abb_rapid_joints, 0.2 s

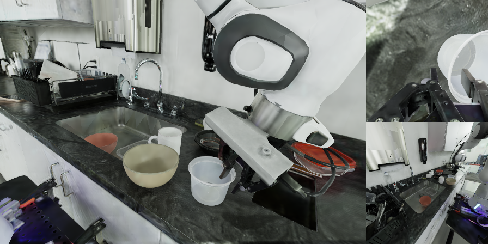R joints -31 16 -22 -120 26 122 -50, 363 -389 226, 11 28 -95, 34 89 30, 34. Camera 16 -461 490, 80 48 -36, 54 -84 8
MoveAbsJ [-31.4,16.4,-22.3,-120.0,25.9,122.0,-49.8], vmax, fine, tool0;
g_MoveTo 34.4;

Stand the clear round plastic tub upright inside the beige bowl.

MoveAbsJ [-31.2,16.5,-22.4,-120.0,25.9,122.0,-49.8], vmax, fine, tool0;
g_MoveTo 30.2;
